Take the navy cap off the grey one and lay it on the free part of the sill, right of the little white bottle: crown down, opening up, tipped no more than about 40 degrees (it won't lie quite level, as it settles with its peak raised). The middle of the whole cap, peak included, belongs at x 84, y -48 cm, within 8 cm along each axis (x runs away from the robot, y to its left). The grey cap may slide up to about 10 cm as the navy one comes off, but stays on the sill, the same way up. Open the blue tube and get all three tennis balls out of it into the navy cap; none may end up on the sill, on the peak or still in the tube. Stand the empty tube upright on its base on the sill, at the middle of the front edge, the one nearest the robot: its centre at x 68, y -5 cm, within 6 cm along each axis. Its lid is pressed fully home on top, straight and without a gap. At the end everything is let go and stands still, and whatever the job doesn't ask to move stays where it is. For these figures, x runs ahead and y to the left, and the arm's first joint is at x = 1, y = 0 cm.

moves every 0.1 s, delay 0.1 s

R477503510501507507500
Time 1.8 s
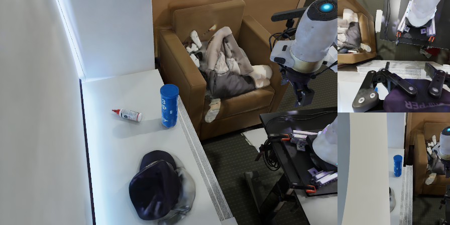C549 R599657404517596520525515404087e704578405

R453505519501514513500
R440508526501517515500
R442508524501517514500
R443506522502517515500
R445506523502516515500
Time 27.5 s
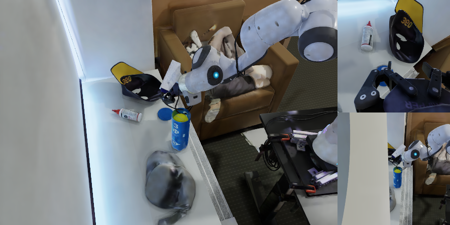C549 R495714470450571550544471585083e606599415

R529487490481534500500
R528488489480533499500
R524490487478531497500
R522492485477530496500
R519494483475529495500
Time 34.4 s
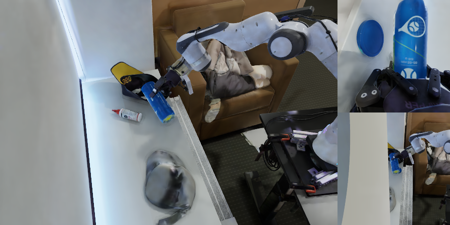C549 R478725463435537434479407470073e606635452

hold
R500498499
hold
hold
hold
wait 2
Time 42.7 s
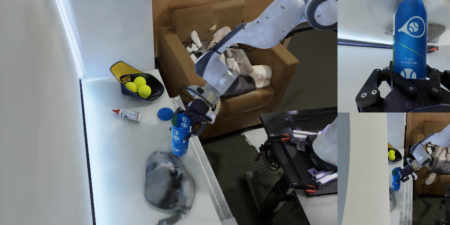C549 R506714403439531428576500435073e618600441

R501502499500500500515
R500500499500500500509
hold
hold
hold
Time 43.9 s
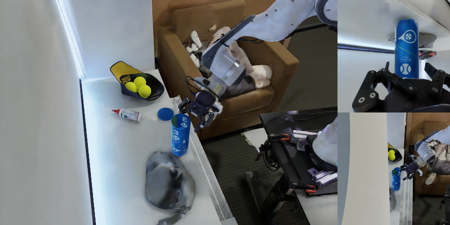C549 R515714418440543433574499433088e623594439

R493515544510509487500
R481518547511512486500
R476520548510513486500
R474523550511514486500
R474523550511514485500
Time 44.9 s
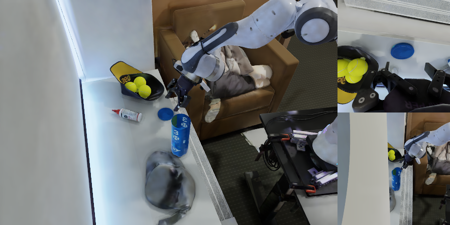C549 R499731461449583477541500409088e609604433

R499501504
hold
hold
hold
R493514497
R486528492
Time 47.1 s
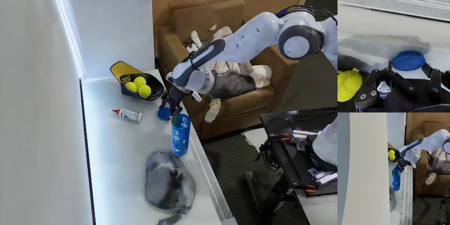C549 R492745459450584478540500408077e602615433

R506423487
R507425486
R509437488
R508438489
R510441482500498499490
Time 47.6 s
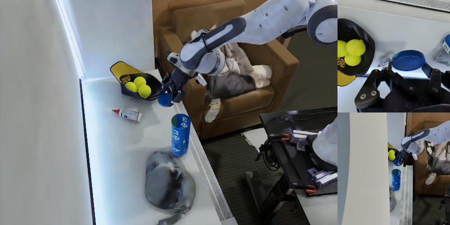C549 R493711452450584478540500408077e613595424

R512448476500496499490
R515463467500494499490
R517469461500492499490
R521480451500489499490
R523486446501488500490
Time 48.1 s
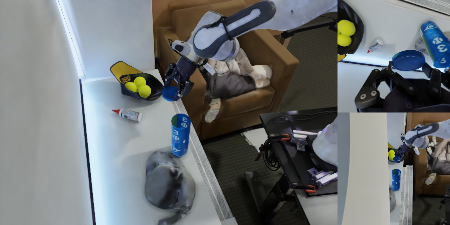C549 R499689435453584472550499414077e626582415

R524493444501487500490
R523494444500488500490
R516495461499491500490
R511496476500494500490
R505498493
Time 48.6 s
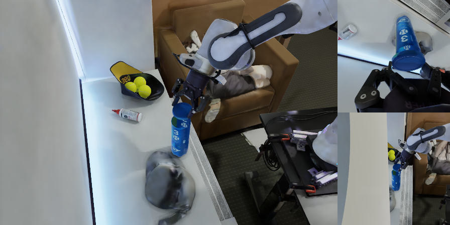C549 R509685409460584463567499426077e635576408

R502498498
R500498502
R500499502
hold
hold
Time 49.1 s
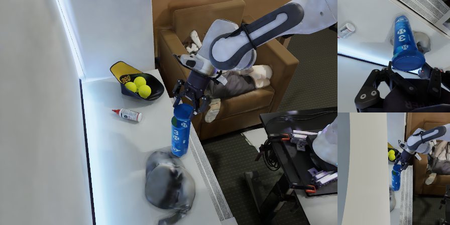C549 R510685408461584463568499427077e636576408

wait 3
R497507496
R493514493
R492518493
R492515496
R496509499
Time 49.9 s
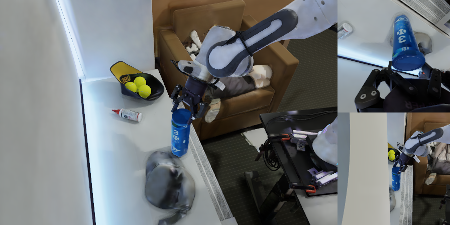C549 R508690406461585464568500427077e632577408

R498508499
R499510499
R499511500
R500509500
R500507500
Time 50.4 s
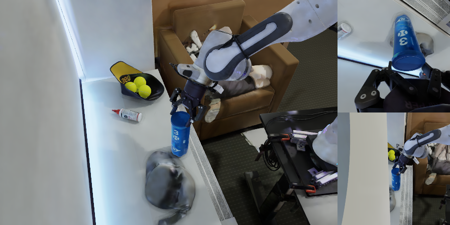C549 R507694406461584463568500427077e630578408

R501501500
R501498500
R501494500
R501492500
R501493500
R501497500
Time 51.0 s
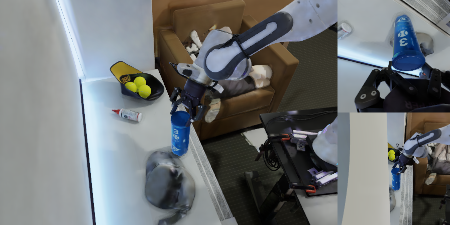C549 R507692406461584463568500427077e630578408

hold
hold
R499498500
hold
hold
hold
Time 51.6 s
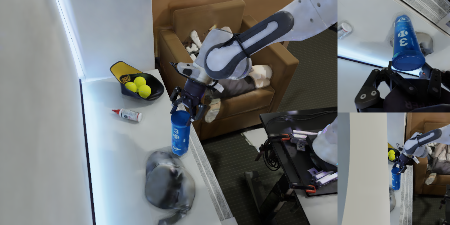C549 R507692406461584463568500427077e631578408

hold
R500503500
R500506500
R500507500
R499506500
R499502500500501501514
R499502500500500501511
R500501500500500501511
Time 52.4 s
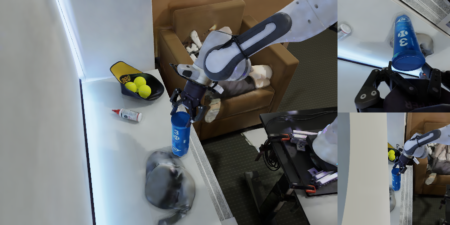C549 R507694406461584463568499427079e630579409

R500501499500500501506
hold
hold
R504490503
R507479507
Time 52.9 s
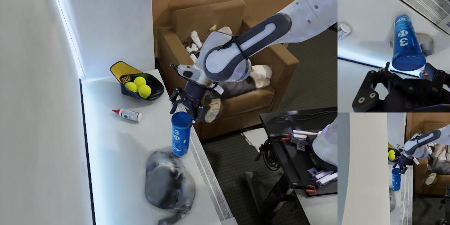C549 R507694406460584463568500427087e631578408

R512468510
R514466511
R514465512
R514464512
R511473509
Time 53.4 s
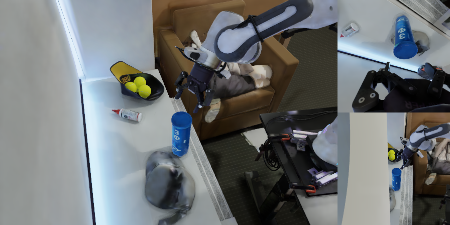C549 R513677411459584463568501427087e641574407

R508484505
R504497501
hold
hold
hold
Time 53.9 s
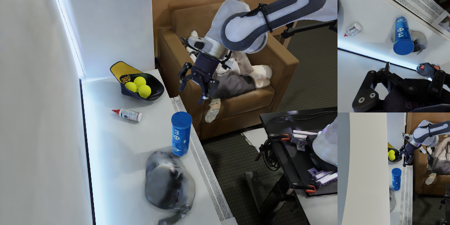C549 R515671413460584463568500427087e646572405

hold
hold
hold
hold
hold
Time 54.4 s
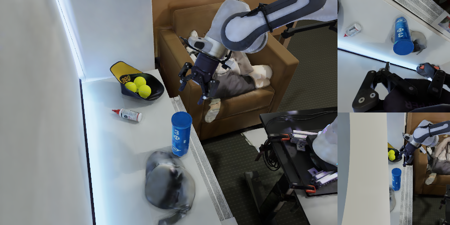C549 R515671413460584463568500427087e646572405

hold
hold
hold
hold
hold
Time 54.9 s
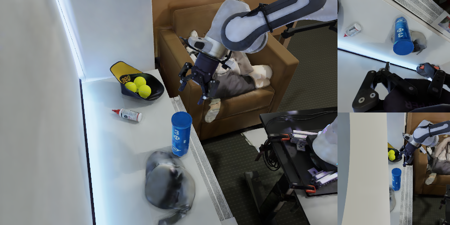C549 R515671413460584463568500427087e646572405

done
